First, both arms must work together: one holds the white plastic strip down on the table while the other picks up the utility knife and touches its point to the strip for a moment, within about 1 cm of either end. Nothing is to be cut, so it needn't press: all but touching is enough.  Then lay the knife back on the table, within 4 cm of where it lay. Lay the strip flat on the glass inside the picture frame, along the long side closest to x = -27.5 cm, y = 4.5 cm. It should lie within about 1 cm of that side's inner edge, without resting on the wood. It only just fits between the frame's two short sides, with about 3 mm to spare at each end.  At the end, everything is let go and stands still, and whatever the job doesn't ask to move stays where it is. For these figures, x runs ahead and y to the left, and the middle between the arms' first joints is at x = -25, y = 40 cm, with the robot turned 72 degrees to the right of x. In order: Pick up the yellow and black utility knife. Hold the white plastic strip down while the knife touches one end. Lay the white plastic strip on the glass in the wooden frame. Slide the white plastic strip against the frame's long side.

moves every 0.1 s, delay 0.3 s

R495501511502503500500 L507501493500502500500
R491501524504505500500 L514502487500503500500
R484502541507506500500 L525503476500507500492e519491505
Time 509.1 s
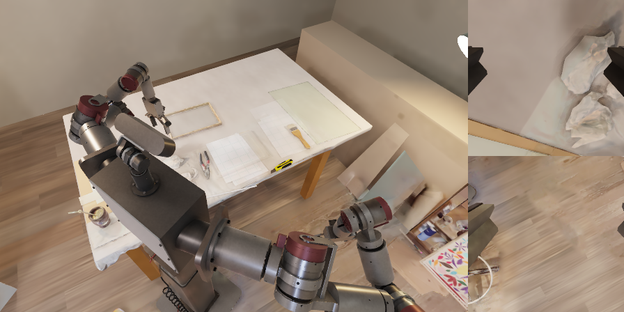C552 R590753343519596521598480505082e603709289 L407752487504600499580496440082e360706491

R479502551509509500500e494506550 L531503470501509500492e526487506
R476502555509509500500e491503553 L533502469501509500489
R478501556509509499500 L536503467500510500493
R477502556509509499495 L537503465500510500490
R475502555509509500495 L536503465501510500494e541488496
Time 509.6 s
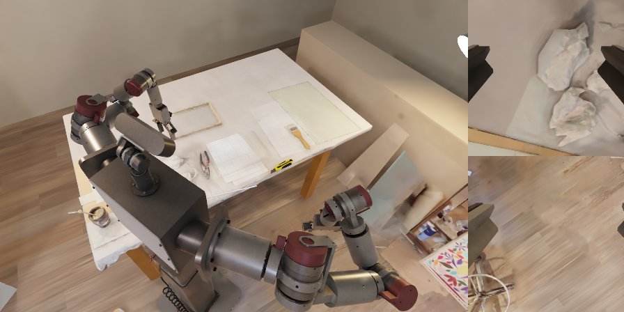C552 R584756358521594525597481488082e600713304 L417753476503600499574497433075e368703491

R475501555509509500494 L536503466501510500491e540485495
R475502554509509500500 L536503468501509500494
R475502554509510500500 L537503466500509500490
R475502554509510500500 L537503465500510500493
R474501554509509500495 L536503465500510500490
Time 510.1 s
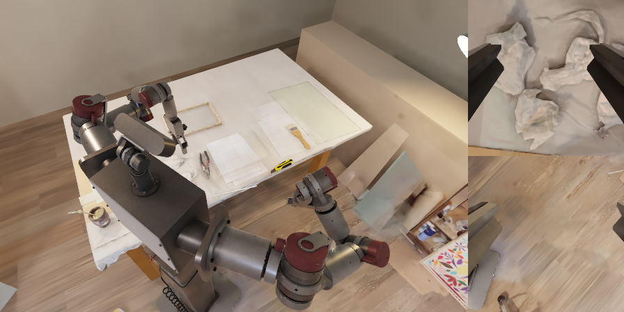C552 R573759385528590533593483467077e589717327 L435755458502600499560498420061e390700488

R474501554509509501495e459509527 L536503465500510500494
R474501554509510501495e454510525 L537503465500509500491
R473503552509511501500 L537503465500509500494
R473502553509510501500 L536504465501510500490
R473500553509509500500 L536504465501509500493
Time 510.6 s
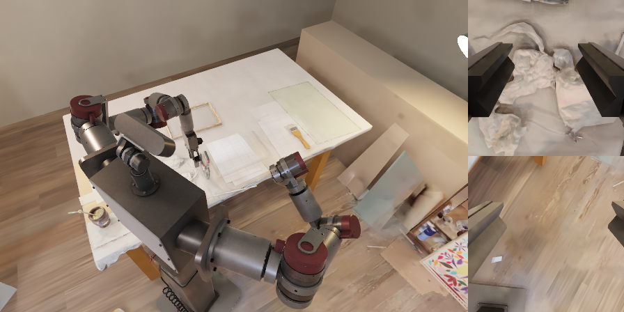C552 R563762412536585539584489446072e572720342 L453757439501600499545499411047e411698477

R474502553509510500495e447497519 L533511468500509500490
R474503554509510501495e443494517 L530517471500510500493
R480512544507507501495 L521524479500505500500
R488515537505504501500 L513528486
R498518527503502501500 L506529494e500506496
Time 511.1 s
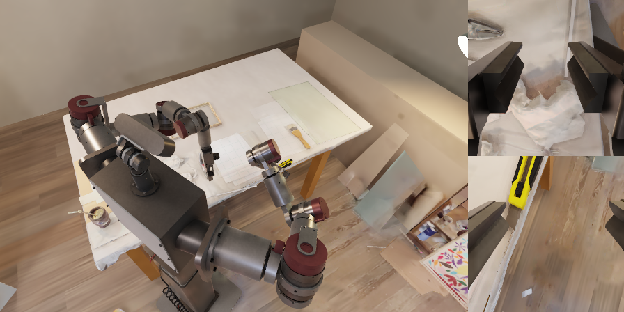C552 R553766438545579542570498429068e550719353 L471760422500600500528500404033e426694462

R502519520 L502528498e498505501
R500509511e492502498 L501516501
R498499505e494502498 L500505502
R496497503
R498496503
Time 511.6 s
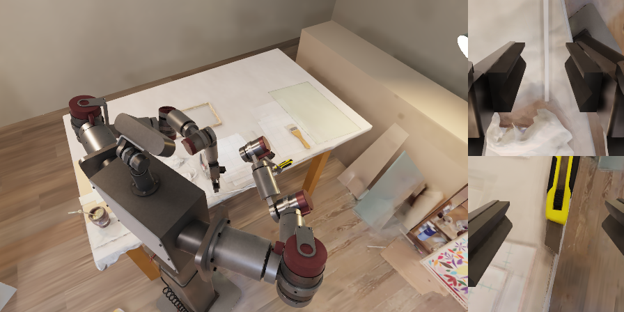C552 R553777451548577542565501424065e538717357 L476774416500600500524500403031e429696457

R498495504 L501501502
R498495503 L501501502
R498497502
R499499501
hold
hold
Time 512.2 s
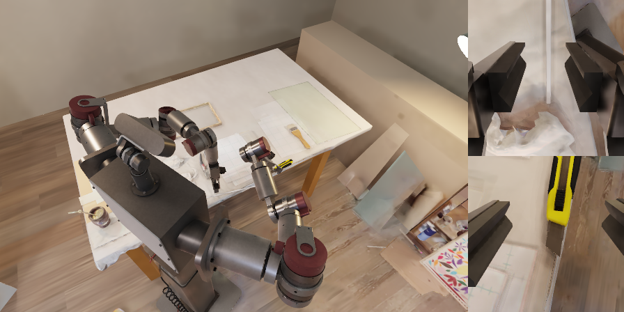C552 R551777452547577543565503424065e537717356 L476774416500600500525500403031e429697457

R506506504500501500491 L503509500500500500486
R512512508500503500491 L506517500500500500486
R513515508500504500487 L506521499500499500481
R510515509500503500492 L506521499500499500489
R507515507500501500493 L503517499500500501489
R505514505 L501514499e501499499
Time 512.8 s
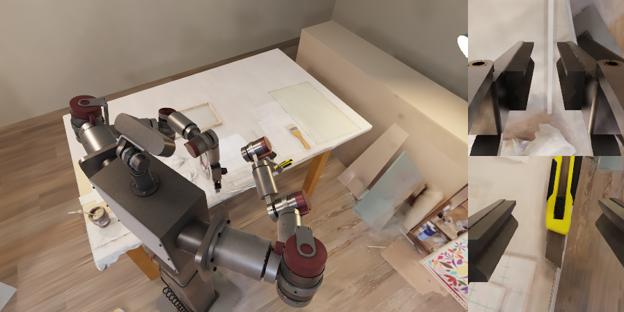C552 R554780454548577542563503423056e536716357 L478778417501600500526500403015e428698456

R504511502 L500509499e501496502
R502507501 L500503501
R500503501e494501498 L501501501
Re495501498
hold
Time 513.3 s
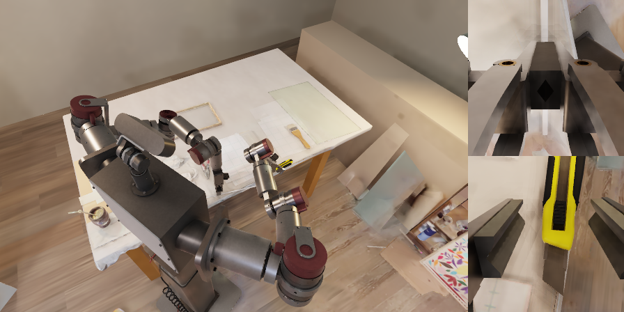C552 R558787456548577542562503422048e534714359 L479785416500600500525500403000e429699454

hold
hold
R500504500500500500481 L500501499
R500506500500500500481 L500502499
R500504500500500500472 L500502500
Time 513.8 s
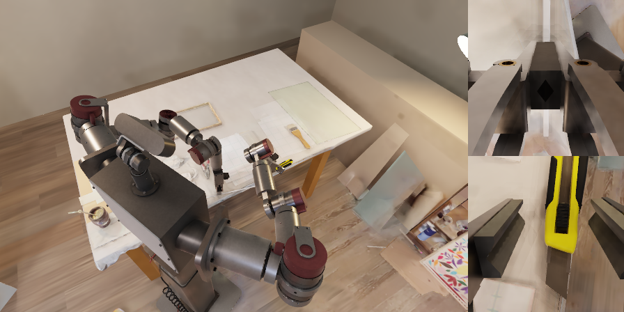C552 R558786457549577542562504422048e533713359 L479786416500600500525500403000e429699454

R499502500500500500481 L500502500
R499502499500500500474 L500503500
R499500499500500500474 L500503500
R500500500500500500475 L500500500
R500500500500500500475 L500500500
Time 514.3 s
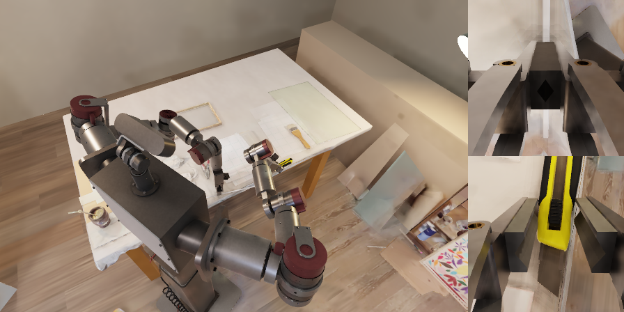C552 R558787457549576542562503422026e532713359 L479786416500600500526500403000e429699454

R500502499500500500475
hold
hold
hold
hold
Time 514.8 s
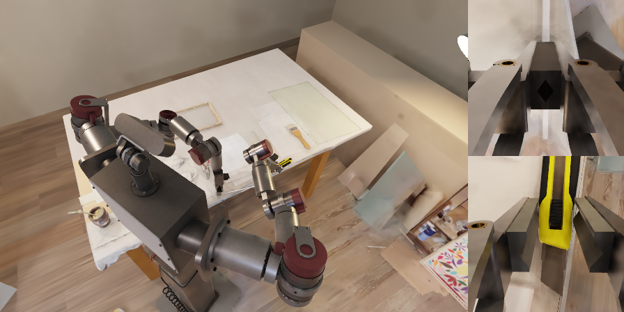C552 R558787457549576543563503422026e532714358 L479787416500600500526500403000e429700454

R500501500500500500514
R500501500500500500505 L500501500
R499502500
R500502500
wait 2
R500500501500500500470
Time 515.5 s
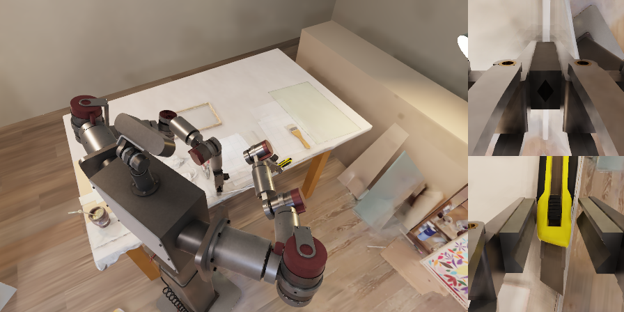C552 R558788457549576542562503422031e532714358 L479787416500600500526500403000e429700454

R500500501500500500470
R500500500500500500473 Le501493503
R500500500500500500474 Le502493503
R500500500500500500474
hold
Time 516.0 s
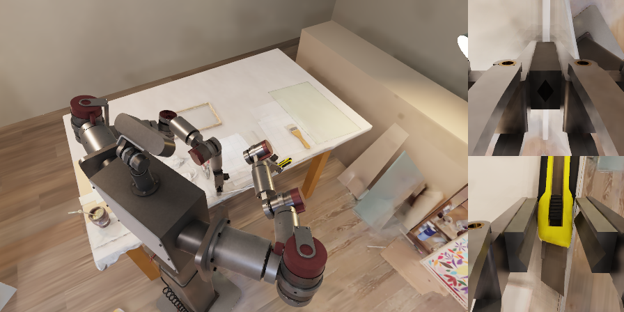C552 R558788457549576542563503422028e532714358 L479787416500600500526500403000e429700454

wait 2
R499488499 L500502500
R498476499 L500503500
R493478497502495499490
R487484495503490499490
R483496488503487498490
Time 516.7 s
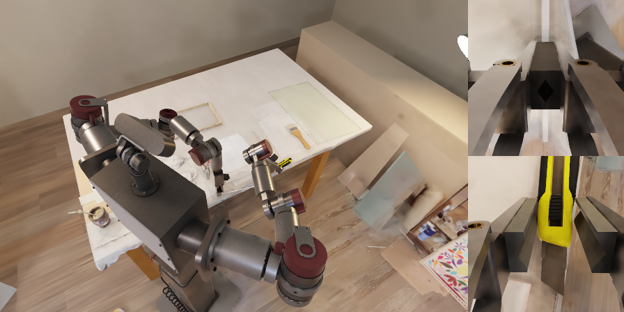C552 R557786456549576542563502422028e533715357 L480787416500600500525500403000e429698454

R480499487504484498490
R478502485504483498490 Le502493502
R479502485504484497490e512529467 Le502492503
R478502486504484497490e512524469
R477502486504484498490
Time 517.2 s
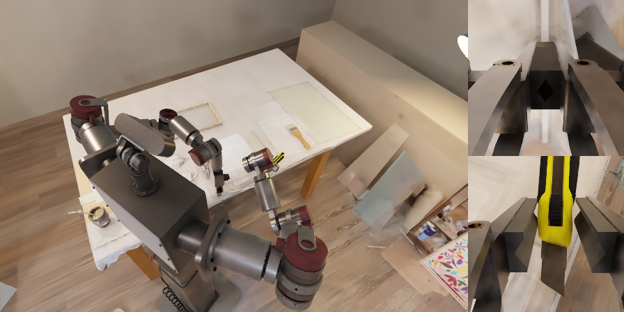C552 R547778453538571559581505441028e541728346 L479788416500600500526500403000e429698454

R478501487504483498490
R478501487504483497490
R479501487504484497490
R478501487504484498490
R484506490503488498490
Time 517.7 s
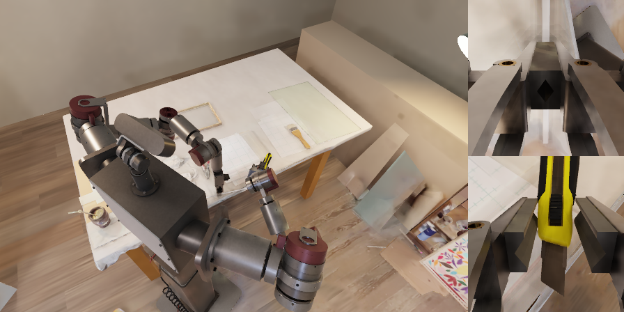C552 R535778448523565573594504467028e548738332 L479788416500600500525500403000e429697455

R491510493502492499490 Le502493502
R496516497501496499490 Le502493502
R500520499
R500513499
R499504499
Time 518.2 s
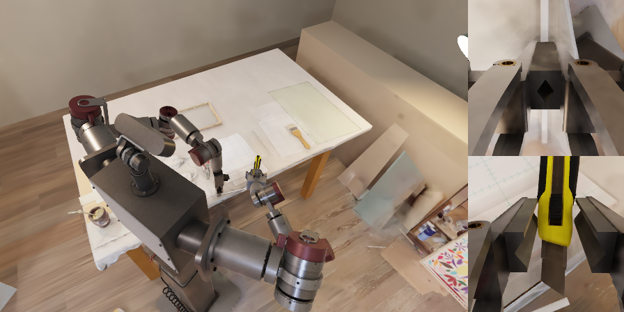C552 R526780444508560580599502489028e555742323 L479788416500600500526500403000e430696455

hold
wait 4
R499502500 L500501500
R498504500 L500502500
R498504500
R499504500
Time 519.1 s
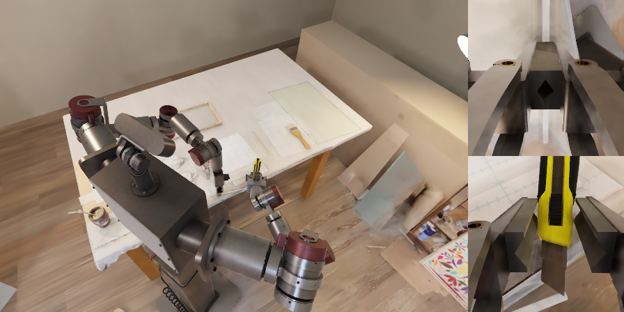C552 R526784443508560580599502489028e555742321 L480788416500600500525500403000e430695455

R500502500
hold
hold
hold
R501501499
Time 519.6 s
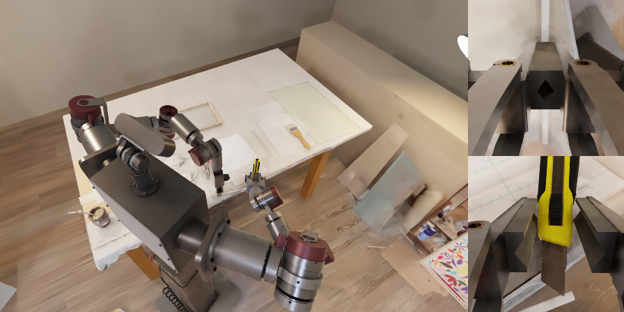C552 R525785443508560580599502489028e555743320 L480788416500600500525500403000e430695455

R501502499 L500501500
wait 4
R501501500
R502502500 L500501500
R502501500
hold
hold
hold
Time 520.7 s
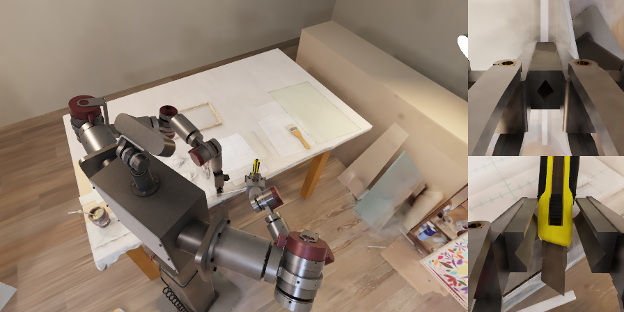C552 R526786443507560580599502490028e555743320 L479788416500600500525500403000e430695455

R500501500 L500501500
R500502500 L500502500
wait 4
R502491503
R504481507
R511484510498507501490
R516491510497513502490
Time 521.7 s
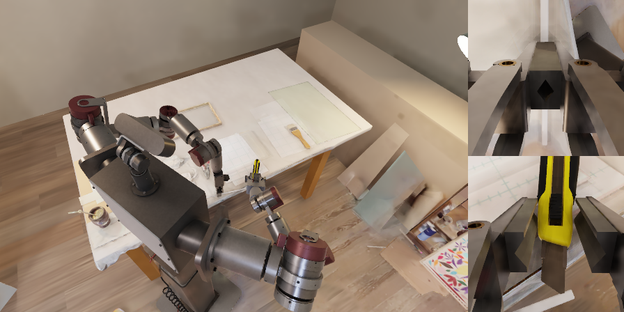C552 R526787442507561579599502489028e554742321 L479788416500600500525500403000e430695455

R517496511496515503490
R520498512496517503490
R521498513496517503490
R520498513496517502490
R521497513496517502490 L500497499e502493502
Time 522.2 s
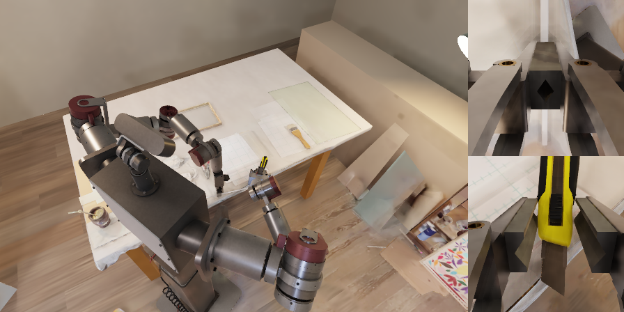C552 R536783448523565572594504467028e549739330 L479788416500600500525500403000e430695455

R520496513496517503490 L500494499e502490502
R521497513496517503490 L501495501500500500515
R521496513496517502490 L501498501500500500515
R518497512496516502490 L500501500500500500513
R516497512496515502490
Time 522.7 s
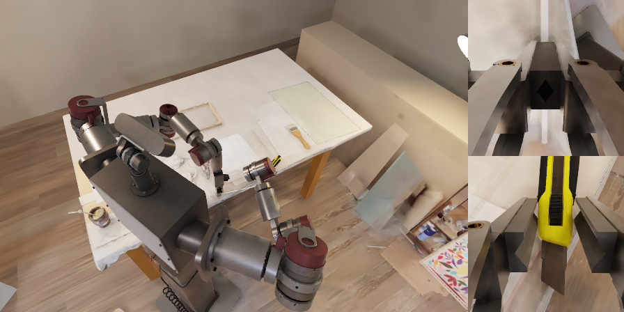C552 R547783452539572558580505441028e539730344 L479788416500600500525500403001e430693456

R511502510498509501490 L500501500
R506506508499504500490 L500502500
R503510504
R499508502 L500501500
R498506501 L500501500
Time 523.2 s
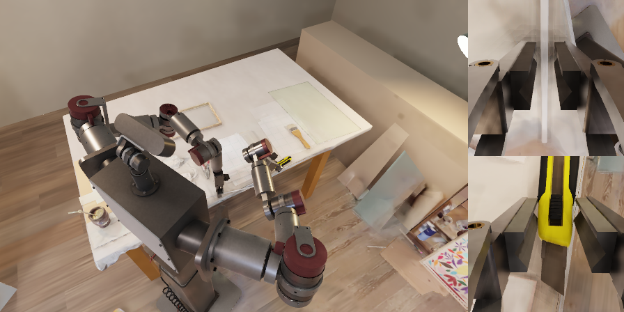C552 R557785457549576542563503422028e532714358 L479788416500600500526500403014e430693456

R499504500
R500502500e503503499 Le501495501
Le501495501
hold
hold
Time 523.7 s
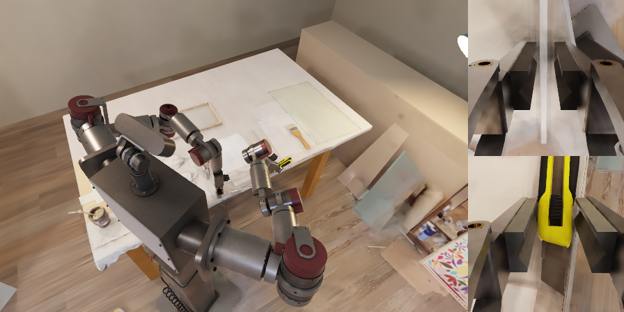C552 R557788458549576542562503422028e528711359 L479789416499600500525500403014e430693456

hold
Re504503499
Re504503499
R499500500500500500516 L500501500500500500492
R499500500500500500516 L500501500500500500492
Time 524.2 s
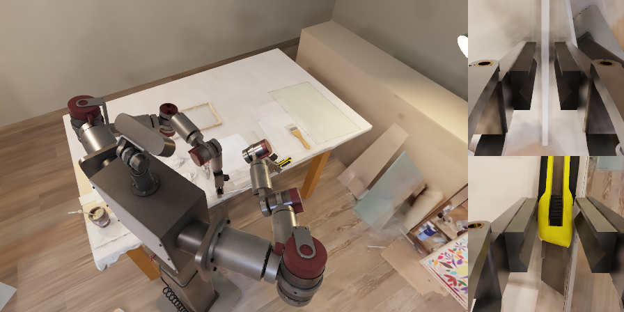C552 R557788458549576542562503422028e528711359 L479789416500600500525500403014e430692456

R500500500500500500524 L500501500500500500490
R501500500500500500514 L500501500500500500495
R500500500500500500508
hold
hold
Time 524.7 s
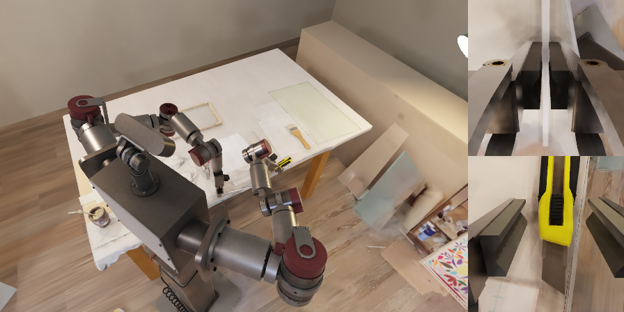C552 R557788458549576542562503422048e528711359 L479789416500600500525500403005e430692456

hold
R493489494
R486478488
R484474480 L500487500
R484472474 L500474500
R488470464 L500464503
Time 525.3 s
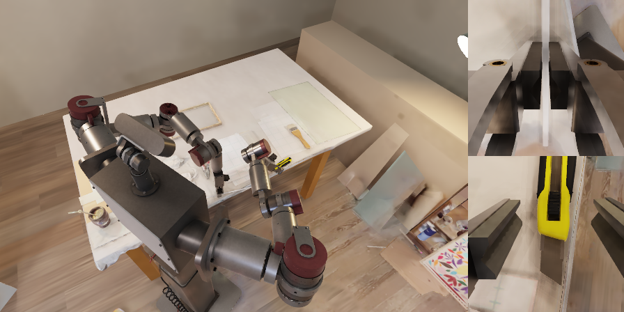C552 R554784455549576542562502422052e528715357 L479789416500600500525500403005e431691456

R490468457 L499460505
R494475460 L495462515500499499496
R496480467 L491466524500498499496
R499490482e509506496 L485478539500496500496
R500498495e509501500 L480489548501495500496
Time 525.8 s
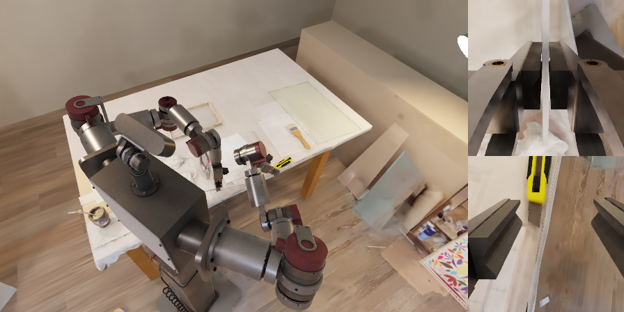C552 R547767439549577542562503422052e529724350 L478773419500600500526500403005e429685461

L477496552500494500496
L477499552500494500496
L477500552500494500496
L477500551500495500496
L476500551500495500496
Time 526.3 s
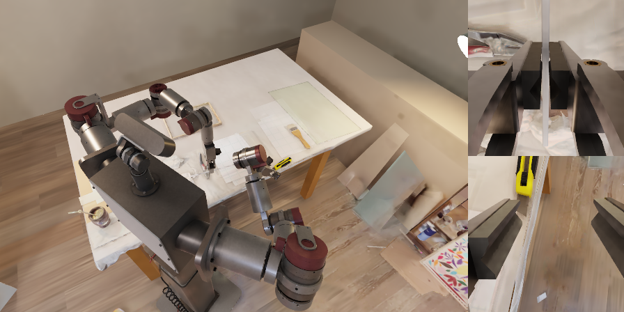C552 R546764434549577542562503422052e531726349 L469766438500600500532500405005e418681475

L476501552500494500496
L476501552500494500496e463507518
Re506500501 L476500551500494500496e465507515
Re507500501 L475501550500494500496
L475500551500494500496
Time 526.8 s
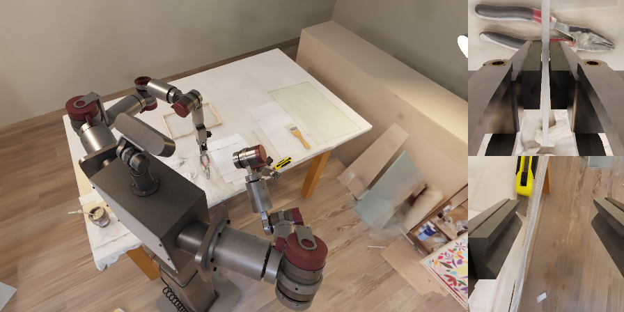C552 R546764434549577542562503422052e531726349 L458766464500600500539500408005e400682489

L475500551500494500496
L476500550500494500496
L476500550500494500496
L476500550500494500496
L476500550500494500496
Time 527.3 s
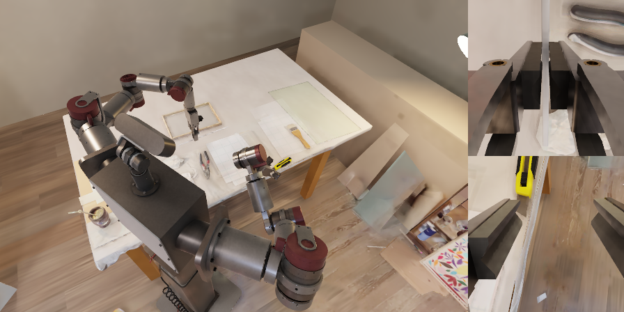C552 R547764434549576542562503422052e532725349 L446766490500600500547500412005e384683495

L476500550500494500496
L479507543500495500496
L483515536500495500496e498508499
L490522521500497501496e501513498
L495527508
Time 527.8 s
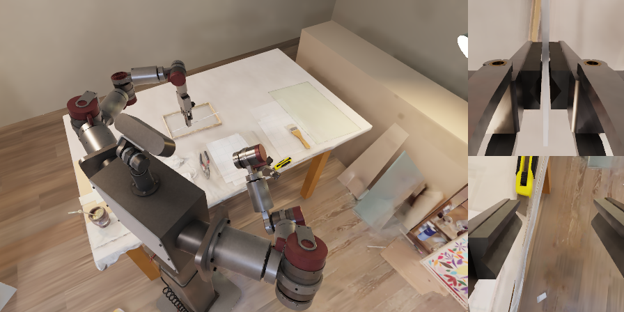C552 R546764434549577542562503422052e532725349 L435767518501600500555499416005e375683496

L499517501
L499506500
hold
hold
L500510501
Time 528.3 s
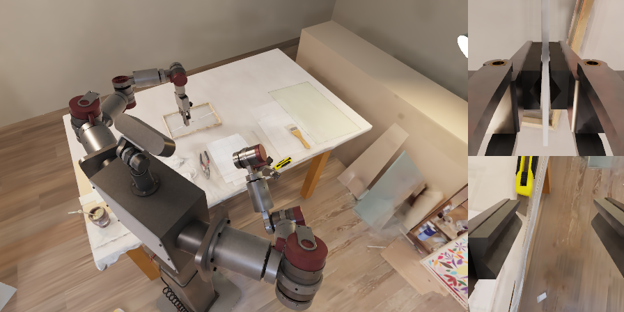C552 R546764434549577542562503422052e532725349 L431776524500600500558500418005e375687496

L500520503500499500496
L499521502
L499518500
L499514499
L500511498500502500496
L501506496500508500496
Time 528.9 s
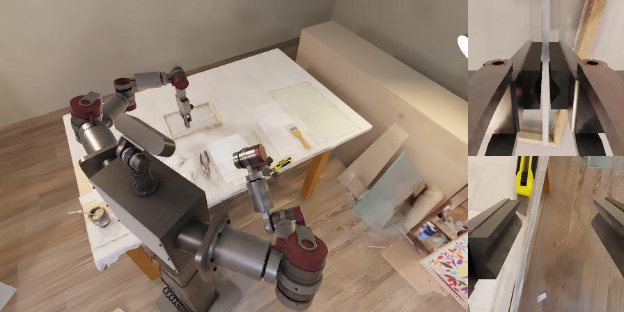C552 R546764434549577542562503422052e532725349 L431782525501600500558500419005e376689495

L501502494500512500496
L502501494500512500496
L502501495500511500496
L501502497500506500496
L500502498
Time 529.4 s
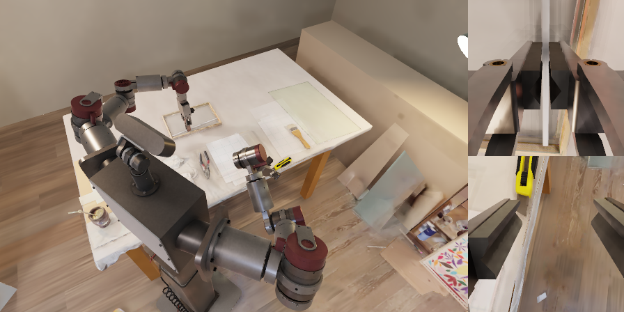C552 R546764434549577542562503422052e532725349 L432786523501600500548499412005e376691495

hold
hold
hold
hold
L500501500
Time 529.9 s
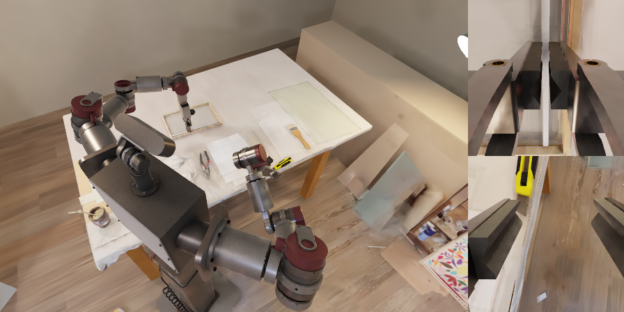C552 R546764434549577542562503422052e532725349 L433787522501600500541499409005e375691495

hold
L500501500
L500502500
hold
L500502500
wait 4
L500499500
L500497500
L499498501
hold
L499501500500501500514
L500501499500501500507
L500501500500500500505
hold
L501495501
L503491503
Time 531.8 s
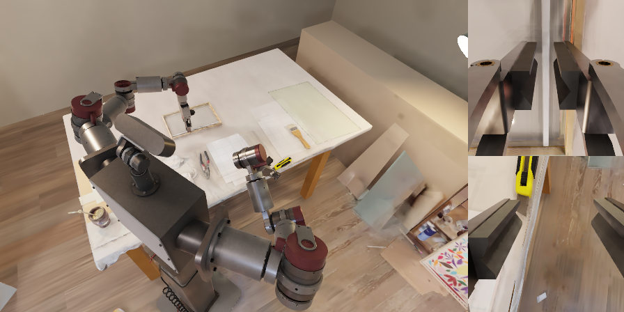C552 R546764434549577542562503422052e532725349 L432787522501600500540500408013e376691495

L511493514
L518497523
L521500521
L520501518
L513503508
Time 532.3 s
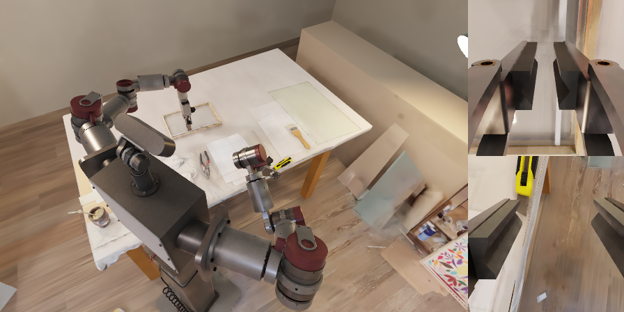C552 R546764434549577542562503422052e532725349 L433785527500600500540500408012e379690494

L508505500
L502505497
L501503496
L503501494
L504500492
